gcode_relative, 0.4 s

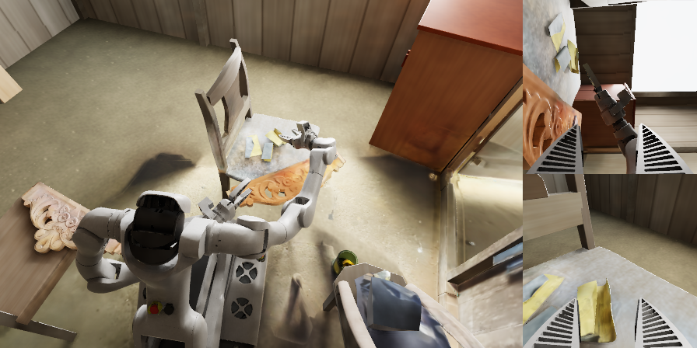R 746 -301 75, 67 54 -51, 63 -78 -1, 71. L 341 -165 162, 86 -52 1, -1 0 100, 71. Camera -317 -308 1188, 58 8 -81, 13 -99 0

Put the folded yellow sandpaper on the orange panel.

T1 G91 G1 X3.8 Y1.8 Z-3.9 A0.1 B-0.1 C0.2 S62.0
T2 G91 G1 X0.0 Y0.0 Z0.0 A0.0 B0.0 C0.0 S72.1
